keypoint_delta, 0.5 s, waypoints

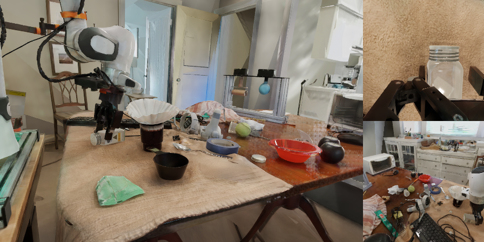R -246 215 671, -16 97 -17, -72 0 69, 63. Camera 243, 1 22 98, 100 -6 0

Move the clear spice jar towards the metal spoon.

R505507499494499499500499492
